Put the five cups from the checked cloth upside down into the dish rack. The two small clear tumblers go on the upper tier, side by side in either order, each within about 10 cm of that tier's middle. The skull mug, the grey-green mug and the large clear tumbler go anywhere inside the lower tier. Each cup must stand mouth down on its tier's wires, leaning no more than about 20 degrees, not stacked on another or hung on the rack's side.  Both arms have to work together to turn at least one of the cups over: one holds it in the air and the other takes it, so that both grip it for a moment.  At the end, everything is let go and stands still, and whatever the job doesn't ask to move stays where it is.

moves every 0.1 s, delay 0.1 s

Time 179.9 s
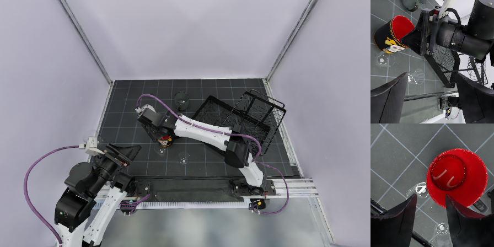C560 R461677338460582542574502567040 L447646309537524590558418498068

R485497506505498502500
R486495506504499502500
R488493505504499503500
R490490504504499503500
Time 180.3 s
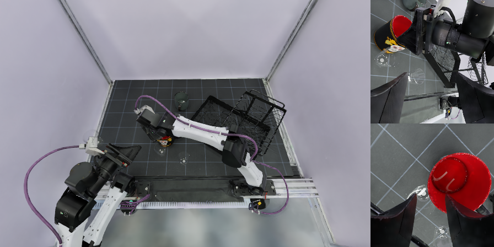C560 R460679338460582541574502567040 L447646309537524590558419498068

R492489504504499503500
R492489504504499503500
R492488504504499503500
R493489503504499503500
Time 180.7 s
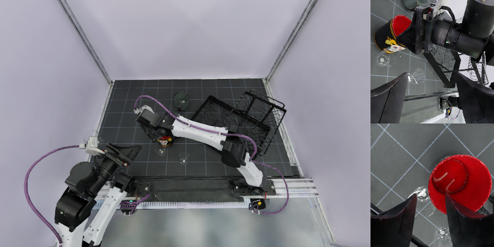C560 R459679338460581542573501568040 L447647309537525590558419498068

R494492502503500503500
R497497501
hold
hold
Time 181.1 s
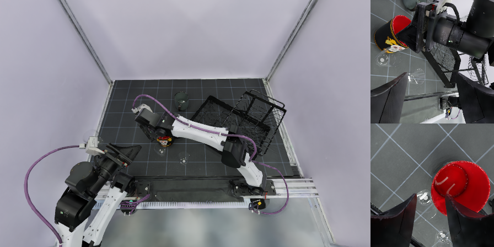C560 R457677339457579544573501568040 L447647309537525590558419498068

hold
hold
R502501500
R502501500
hold
hold
R502501500
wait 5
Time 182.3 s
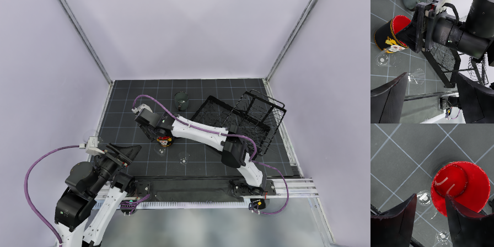C560 R457677339458579544573501568040 L447647309537525589558419498068

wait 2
R500498499
R499506502
R497514504500500499500
R496523506
R493529507
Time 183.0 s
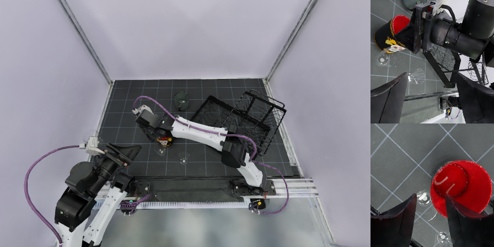C560 R457679339458579544573501568040 L447647309537525589558419498068

R493537507
R493540508
R493536508
R495532508
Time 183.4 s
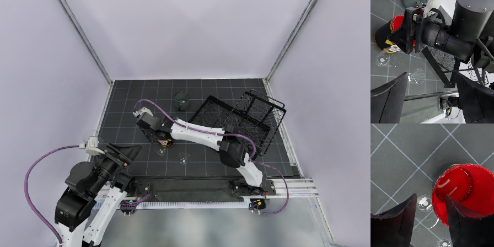C560 R455686340457579544573501568040 L447647309537525589558419498068

R497524507
R498519506
R499516506
R501517505
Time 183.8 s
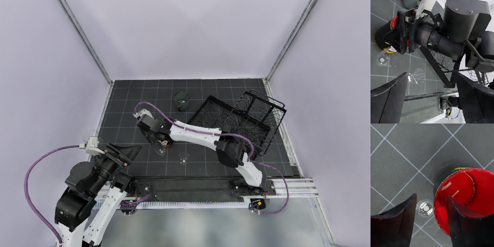C560 R454688340456578545573502568040 L447647309537525589558419498068

R502517505499499497500
R502518504499499497500
R502516504499499497460
R501512502499499498460
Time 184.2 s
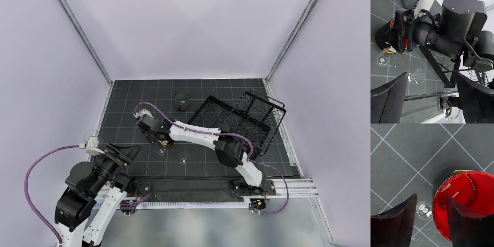C560 R455690341457579545573501568034 L447647309537525589558419498068

R500505500500499499473
R500502498500499499494
R500502498500500499494
R500502498500500499494
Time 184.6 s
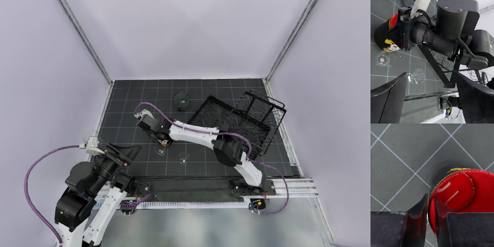C560 R455691342457579544573501568007 L447647309537525589558419498068

R500492503 L503500502501501499500
R500482508 L507499505502503498500
R500469515 L512499508504506497500
R500457521 L516495510506508496500
R501444526503501503494 L520492511508509494500
R502431529506503505494 L519490514509507493500
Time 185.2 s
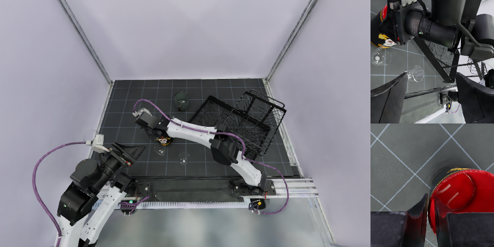C560 R454691345461583540572501569007 L453649310547524585556418492068

R503431524508503507494 L514489513508503493500
R499422518511507513494 L517488511509505493500
R498419512512511517494 L521487509510507492500
R499426509511510516494 L518489506509506493500
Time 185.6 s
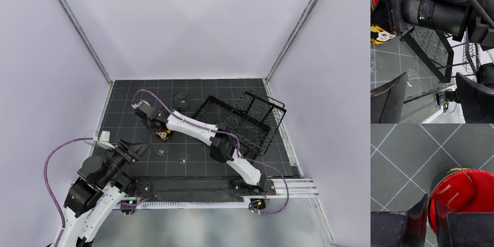C560 R454684349461582542574501568007 L457649314551518584553416486068

R499427509512510515494 L511489504507503495500
R500427510511508515494 L501486505506498495500
R500428509511507515494 L496487506504496496500
R499428509511506515494 L496491505503496497500
